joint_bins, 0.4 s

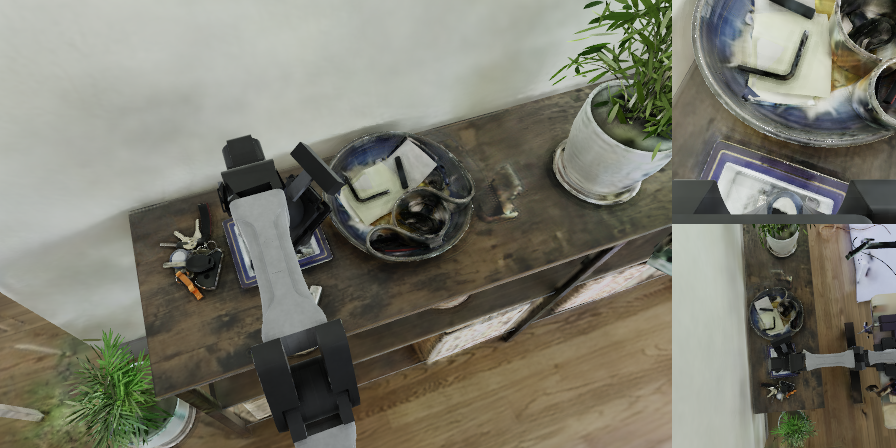R joints -1 152 147 -71 31 66, 545 -59 36, 21 -53 -82, -94 -34 -3, 28. Camera 152 3 757, 47 -16 -87, -32 -95 0

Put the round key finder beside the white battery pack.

128 117 128 129 128 128 0
